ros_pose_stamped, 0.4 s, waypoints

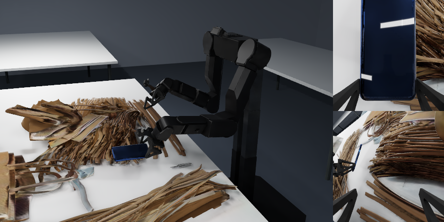R 431 -117 184, 74 46 -49, 15 -83 -54, 99. L 557 217 93, 50 -37 -78, 0 -90 43, 82. Camera 982 1691 839, -32 -88 -34, -94 34 0
right_pose: {position: {x: 0.4312, y: -0.1170, z: 0.1840}, orientation: {x: -0.863, y: 0.050, z: -0.412, w: 0.289}}
right_gripper: {position: 0.0990}
left_pose: {position: {x: 0.5575, y: 0.2168, z: 0.0929}, orientation: {x: 0.942, y: 0.058, z: 0.252, w: 0.213}}
left_gripper: {position: 0.0817}

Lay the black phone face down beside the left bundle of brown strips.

right_pose: {position: {x: 0.4386, y: -0.0370, z: 0.1942}, orientation: {x: -0.829, y: 0.069, z: -0.302, w: 0.466}}
left_pose: {position: {x: 0.5087, y: 0.1920, z: 0.1342}, orientation: {x: 0.861, y: 0.141, z: 0.283, w: 0.399}}
left_gripper: {position: 0.0409}
